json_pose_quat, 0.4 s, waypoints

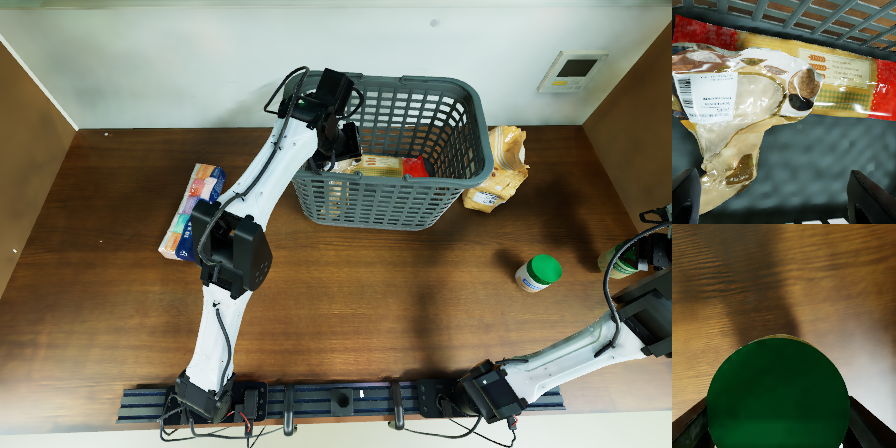R 266 -659 114, 38 -3 -92, -15 -99 -4, 66. L 499 -9 185, 40 -31 -86, 5 -93 36, 70. Camera -18 27 802, 48 -2 -88, -2 -100 2
{"right": {"position": [0.266, -0.659, 0.114], "rotation": [0.003, -0.978, 0.077, -0.195], "gripper": 0.066}, "left": {"position": [0.499, -0.009, 0.185], "rotation": [0.173, 0.963, 0.060, 0.199], "gripper": 0.070}}

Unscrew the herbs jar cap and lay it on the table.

{"right": {"position": [0.269, -0.663, 0.124], "rotation": [-0.008, -0.976, 0.075, -0.204], "gripper": 0.050}, "left": {"gripper": 0.071}}
